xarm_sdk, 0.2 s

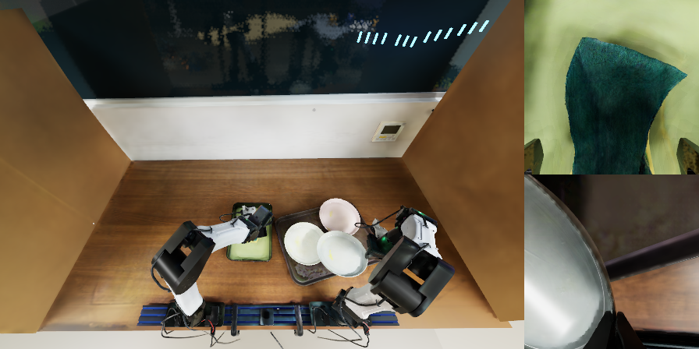R 172 -377 101, -9 25 -96, -25 -94 -22, 3. L 307 68 36, 44 8 -90, 17 -99 -1, 81. Camera -62 3 879, 63 1 -78, 0 -100 -2
right.set_servo_cartesian([172.2, -376.9, 100.9, -166.9, 8.3, -12.8])
right.set_gripper_position(27)
left.set_servo_cartesian([306.7, 67.6, 36.3, -179.5, -26.5, 9.4])
left.set_gripper_position(750)

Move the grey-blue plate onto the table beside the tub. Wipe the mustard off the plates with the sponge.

right.set_servo_cartesian([172.4, -377.1, 100.7, -166.9, 8.2, -12.8])
right.set_gripper_position(0)
left.set_servo_cartesian([313.6, 67.7, 25.1, -179.4, -26.4, 8.4])
left.set_gripper_position(756)
